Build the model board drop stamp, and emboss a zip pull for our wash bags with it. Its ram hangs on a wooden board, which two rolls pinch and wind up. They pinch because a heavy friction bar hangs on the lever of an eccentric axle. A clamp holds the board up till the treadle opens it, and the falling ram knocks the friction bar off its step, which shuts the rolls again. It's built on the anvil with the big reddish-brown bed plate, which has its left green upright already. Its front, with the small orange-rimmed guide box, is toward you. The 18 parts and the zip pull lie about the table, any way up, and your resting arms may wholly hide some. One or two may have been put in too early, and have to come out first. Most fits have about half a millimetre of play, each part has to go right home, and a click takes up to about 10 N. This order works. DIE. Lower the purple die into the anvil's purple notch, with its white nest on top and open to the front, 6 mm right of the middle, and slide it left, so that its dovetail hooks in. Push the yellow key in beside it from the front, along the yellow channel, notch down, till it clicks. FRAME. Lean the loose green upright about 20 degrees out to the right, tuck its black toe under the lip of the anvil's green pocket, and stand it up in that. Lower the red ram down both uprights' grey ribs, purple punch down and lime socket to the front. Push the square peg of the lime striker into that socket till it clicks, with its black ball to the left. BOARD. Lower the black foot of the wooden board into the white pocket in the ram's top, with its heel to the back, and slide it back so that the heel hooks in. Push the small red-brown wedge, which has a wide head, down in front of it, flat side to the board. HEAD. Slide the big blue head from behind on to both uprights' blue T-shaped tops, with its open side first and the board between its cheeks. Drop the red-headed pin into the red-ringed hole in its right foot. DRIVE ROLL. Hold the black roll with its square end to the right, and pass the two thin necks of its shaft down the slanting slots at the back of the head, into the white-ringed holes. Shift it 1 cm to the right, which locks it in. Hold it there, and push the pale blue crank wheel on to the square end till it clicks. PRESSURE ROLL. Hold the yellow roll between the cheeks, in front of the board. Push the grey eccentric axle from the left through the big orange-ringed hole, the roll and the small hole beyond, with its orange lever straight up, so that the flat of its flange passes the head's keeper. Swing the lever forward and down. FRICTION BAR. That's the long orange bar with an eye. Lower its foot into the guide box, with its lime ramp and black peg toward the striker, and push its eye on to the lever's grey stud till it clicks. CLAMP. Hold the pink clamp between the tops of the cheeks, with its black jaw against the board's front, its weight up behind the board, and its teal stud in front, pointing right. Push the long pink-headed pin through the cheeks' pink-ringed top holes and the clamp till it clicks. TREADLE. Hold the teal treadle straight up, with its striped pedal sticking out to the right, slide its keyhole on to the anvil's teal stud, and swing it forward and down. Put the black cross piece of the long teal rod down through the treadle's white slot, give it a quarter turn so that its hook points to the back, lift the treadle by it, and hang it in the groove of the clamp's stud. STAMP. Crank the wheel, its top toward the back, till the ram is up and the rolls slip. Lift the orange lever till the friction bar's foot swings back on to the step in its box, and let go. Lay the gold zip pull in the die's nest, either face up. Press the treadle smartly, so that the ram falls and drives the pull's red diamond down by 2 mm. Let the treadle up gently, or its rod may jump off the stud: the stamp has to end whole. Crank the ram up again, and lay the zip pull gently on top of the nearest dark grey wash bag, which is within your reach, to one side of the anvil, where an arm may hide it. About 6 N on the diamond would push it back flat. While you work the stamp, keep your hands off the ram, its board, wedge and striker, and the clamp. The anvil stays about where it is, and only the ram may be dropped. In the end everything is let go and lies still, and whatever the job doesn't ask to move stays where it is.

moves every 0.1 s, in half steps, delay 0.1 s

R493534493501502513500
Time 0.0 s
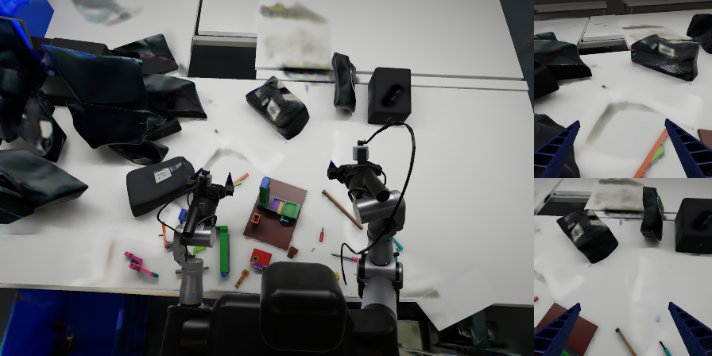C568 R571754372491559580600503509104e588758278 L457785377515529594599502484103e444778247

R484570487501504524500
R481598466492504538500
R477600451488502547500e500550412
R479586441481506547500e509536424
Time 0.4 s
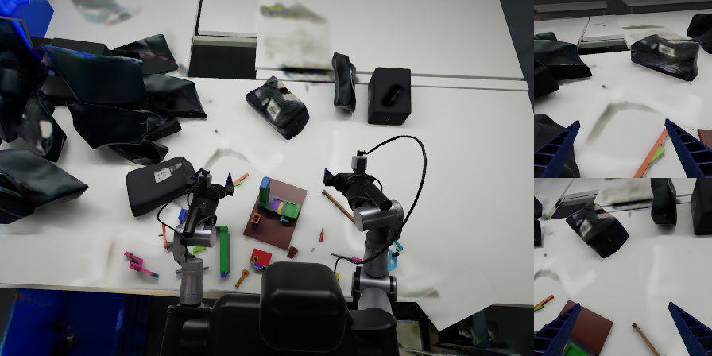C568 R566767368479557579597523508104e585766268 L457785377515529594599502484103e444778247

R479574436474508543500
R473552439471512541462
R472548437466516538462e507508471
R466536439465516532476e515502477
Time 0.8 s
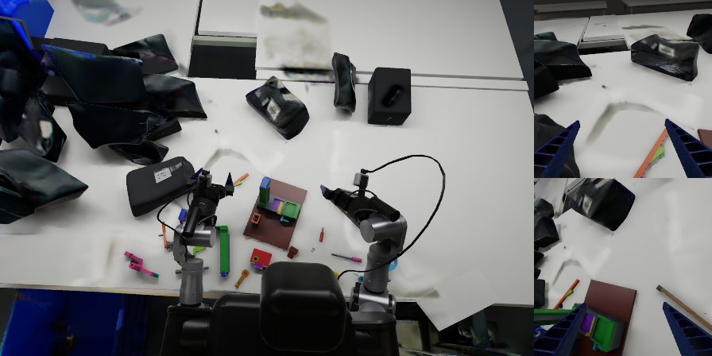C568 R561781355466563570584553494081e584772257 L457785377515529594599502484103e444778247

R465538437463518528495
R459532438464520526500
R457532438464522526500e500506481
R457532438463524524500e508504477
